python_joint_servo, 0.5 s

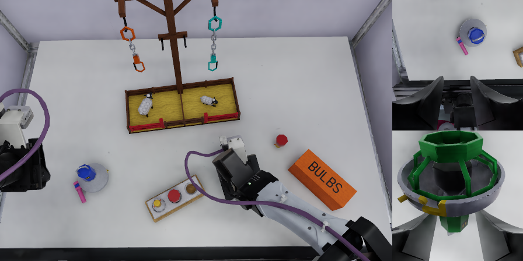R joints 39 92 46 -24 15 21, 250 -146 21, 43 0 -90, 25 -96 11, 58. L joints 4 68 79 -72 2 4, 229 326 247, 48 1 -88, 0 -100 -1, 41. Camera 68 -35 899, 37 2 -93, 0 -100 -2
right.servo_j([0.673, 1.606, 0.808, -0.425, 0.265, 0.358])
right.gripper.move(0.058)
left.servo_j([0.075, 1.179, 1.377, -1.260, 0.036, 0.074])
left.gripper.move(0.041)

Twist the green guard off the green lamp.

right.servo_j([0.558, 1.274, 0.953, -0.873, 0.208, 0.323])
left.servo_j([-0.665, 1.395, 1.521, -1.353, -0.208, 0.195])
left.gripper.move(0.050)
